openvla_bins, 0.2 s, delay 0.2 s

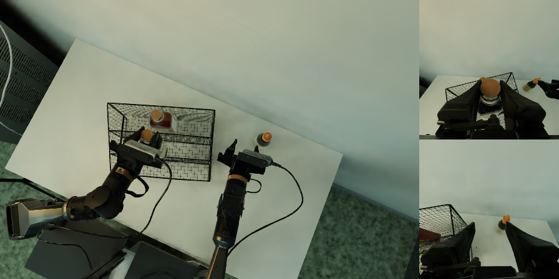R 111 23 985, 24 -68 70, 95 30 -4, 61. L -164 -15 853, 32 -74 59, 93 36 -5, 32. Camera 1250, 0 -14 -99

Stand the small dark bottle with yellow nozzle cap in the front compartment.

128 128 129 128 127 128 159 128 127 122 130 130 128 0
